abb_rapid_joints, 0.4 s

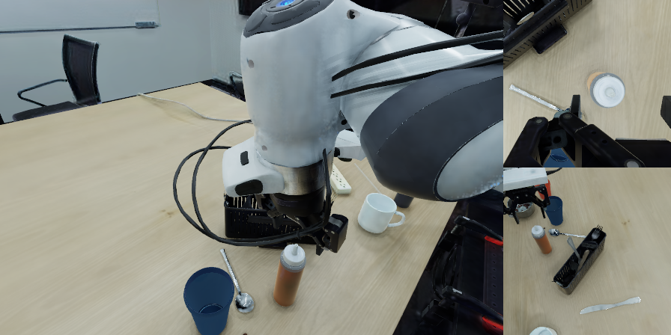R joints 44 25 -6 -110 -9 122 -45, 468 323 207, -4 -28 -96, -100 4 3, 80. Camera 367 607 546, 48 -66 -58, -78 -62 5
MoveAbsJ [43.9,24.8,-5.7,-110.2,-9.4,122.5,-44.8], vmax, fine, tool0;
g_MoveTo 79.9;

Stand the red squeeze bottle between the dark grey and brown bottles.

MoveAbsJ [47.3,30.4,-6.6,-102.4,-12.1,116.2,-37.5], vmax, fine, tool0;
